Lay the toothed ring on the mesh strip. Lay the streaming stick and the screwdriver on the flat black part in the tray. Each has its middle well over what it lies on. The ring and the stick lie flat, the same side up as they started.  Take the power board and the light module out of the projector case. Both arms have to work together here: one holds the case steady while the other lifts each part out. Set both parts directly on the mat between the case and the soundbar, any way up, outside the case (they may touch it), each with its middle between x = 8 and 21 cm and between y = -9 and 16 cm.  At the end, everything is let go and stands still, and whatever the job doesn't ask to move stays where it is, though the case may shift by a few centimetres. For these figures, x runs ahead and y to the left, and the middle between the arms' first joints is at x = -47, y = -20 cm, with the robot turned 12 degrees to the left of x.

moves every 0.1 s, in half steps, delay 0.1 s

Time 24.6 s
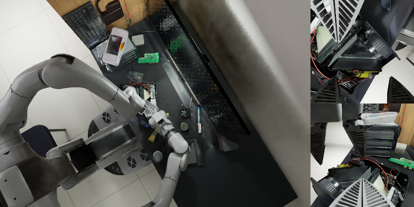C584 R485810288442543569577500564000e491752158 L461809294476595520435500424103e429671289

R497514496
R495508497
R495508497
R497508496
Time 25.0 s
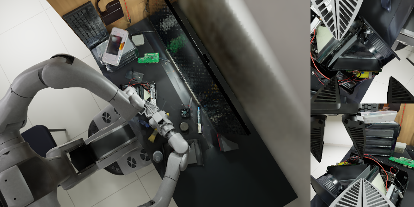C584 R485810288442542570577499564000e490753159 L461809294476595520435500424103e429671289

R497506496
R497506496
R497506496
R497506496
R497506496
R497506496
R497506496
R497506496
R497506496
R497506496
R497506496
R497508496 L500500500500500500491
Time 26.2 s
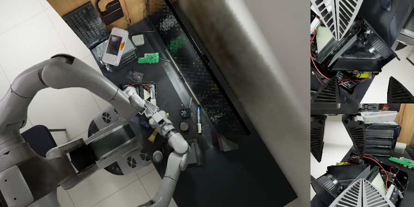C584 R485810288442542570577499564000e490753159 L461809294476595520435500424103e429671289

R497508496 L500502500500500500491
R497506494 L500504500
R497504494 L498506500e506482468
R497506494 L498508500e507476460
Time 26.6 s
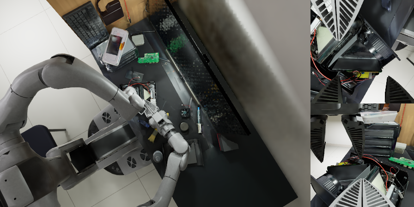C584 R484810288442542569576499564000e490753159 L459810295474595520436499423093e429671288

R499508496 L514498497499504496500
R499510496 L506500499
R499510496 L500504500500502500500e505488473
R499508496 L500506502e508488464
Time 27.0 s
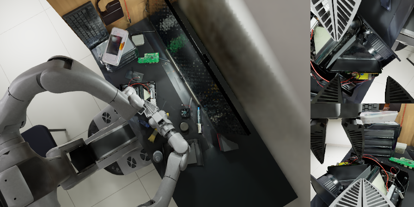C584 R484810288442542569576499565000e490753159 L459811295476595520435499424093e430668283

R499506494 L507502497
R499506494 L504502497500502500500
R499508496 L500504498
R499510496 L500508500e506496479
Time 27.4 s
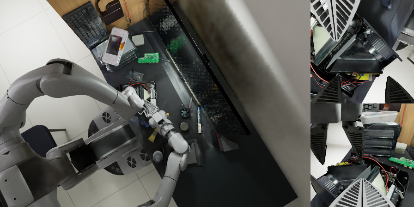C584 R484810288442542569576499565000e490753159 L460811295476595521434500425093e431667279

R499510496 L500510500e508498476
R499508494 L507504497
R499508494 L504506499
R499508494 L504508499
